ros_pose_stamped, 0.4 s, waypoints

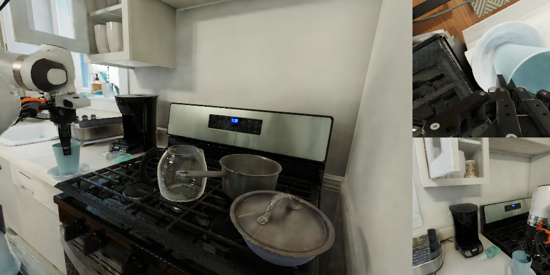R 299 281 117, 5 13 -99, 43 89 14, 4. Camera -36 -499 350, 84 50 -22, 52 -85 5
pose: {position: {x: 0.2988, y: 0.2806, z: 0.1171}, orientation: {x: 0.223, y: 0.972, z: 0.068, w: 0.008}}
gripper: {position: 0.0041}

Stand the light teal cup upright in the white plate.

pose: {position: {x: 0.2996, y: 0.2802, z: 0.1171}, orientation: {x: 0.212, y: 0.975, z: 0.066, w: 0.012}}
gripper: {position: 0.0446}
